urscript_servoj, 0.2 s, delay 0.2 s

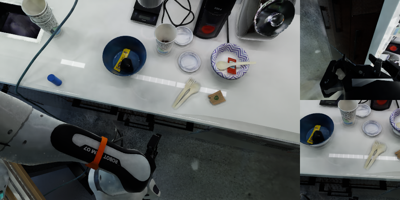R joints 10 55 -55 -110 111 116 -47, 602 -340 -36, 67 19 -72, 59 46 67, 84. Camera 575 -324 732, 16 18 -97, 74 -67 0
servoj([0.1822, 0.9632, -0.9603, -1.9188, 1.9315, 2.0215, -0.8187])
rq_move(0)

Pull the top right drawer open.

servoj([0.1842, 1.0304, -0.8782, -1.8896, 2.1679, 2.0843, -0.8952])
rq_move(112)
